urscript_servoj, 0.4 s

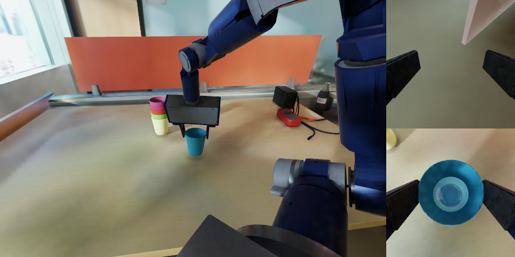R joints 70 102 62 101 1 44 40, 422 -496 98, 24 -42 -87, -87 -49 0, 77. L joints -92 -102 79 -48 36 0 -20, 566 384 -516, 74 0 -67, 0 -100 -1, 86. Torso joints 226. Base. Head -53 28. Camera 89 -41 421, 53 -70 -47, -80 -60 0
servoj([1.2282, 1.7787, 1.0795, 1.7622, 0.0229, 0.7603, 0.6946]) # right
rq_move(28) # right
servoj([-1.5998, -1.7733, 1.3801, -0.8295, 0.6307, 0.0078, -0.3475]) # left
rq_move(0) # left
set_torso([0.226])
set_base([0.000, 0.000, 0.0000])
set_head([-0.9177, 0.4893])

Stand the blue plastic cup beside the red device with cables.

servoj([1.2609, 1.7787, 1.0704, 1.7031, 0.0172, 0.8472, 0.6779]) # right
rq_move(39) # right
set_base([0.000, 0.000, 0.0002])
